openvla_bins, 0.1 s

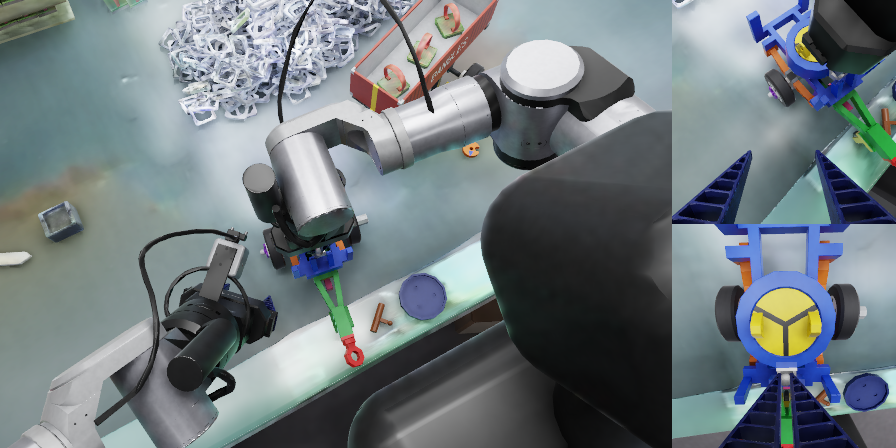R -30 39 841, -3 27 96, 94 -32 12, 11. L -135 105 779, 16 -22 96, 96 26 -10, 65. Camera 918, 0 -35 -94

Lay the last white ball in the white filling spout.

128 128 128 128 128 128 0 128 128 128 128 128 128 160
